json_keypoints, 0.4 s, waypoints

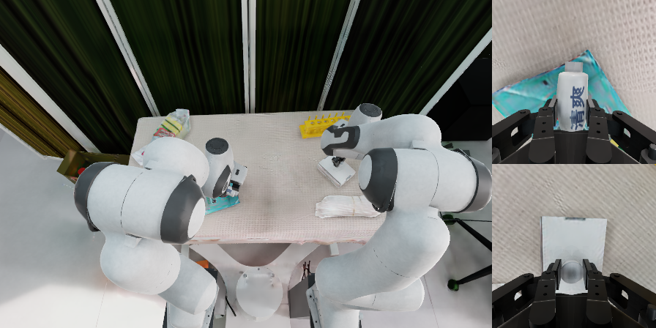R 502 -310 87, 1 1 -100, 68 -73 -1, 26. L 365 157 70, 2 0 -100, -96 28 -2, 31. Camera -98 43 1098, 49 3 -87, 5 -100 -1
{"right": {"points": [501.3, -311.4, 206.7, 486.4, -292.8, 86.8, 517.7, -326.7, 86.6]}, "left": {"points": [362.1, 157.1, 189.6, 340.6, 163.9, 69.1, 389.2, 149.5, 70.3]}}

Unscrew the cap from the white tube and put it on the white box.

{"right": {"points": [499.0, -313.1, 188.3, 490.3, -303.4, 68.3, 508.0, -322.2, 68.3]}, "left": {"points": [361.9, 162.7, 172.7, 349.7, 166.2, 52.7, 374.5, 159.1, 52.7]}}
